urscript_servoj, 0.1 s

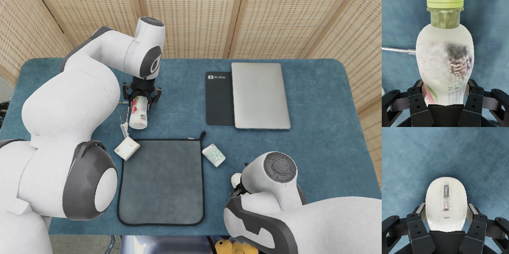R joints -7 8 12 -162 -8 170 110, 360 -200 23, 1 1 -100, -61 79 0, 57. L joints -4 54 -7 -72 15 101 -66, 643 186 40, -36 23 -90, 4 -96 -26, 52. Camera 249 -10 845, 36 0 -93, 4 -100 2
servoj([-0.1227, 0.1399, 0.2150, -2.8237, -0.1448, 2.9647, 1.9282]) # right
rq_move(84) # right
servoj([-0.0769, 0.9360, -0.1180, -1.2567, 0.2658, 1.7656, -1.1563]) # left
rq_move(98) # left

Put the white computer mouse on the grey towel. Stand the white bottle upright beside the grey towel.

servoj([-0.1188, -0.0218, 0.3347, -2.8195, 0.0234, 2.7940, 1.8096]) # right
rq_move(204) # right
servoj([-0.0852, 0.7941, -0.1447, -1.3412, 0.2465, 1.7273, -1.1615]) # left
rq_move(218) # left
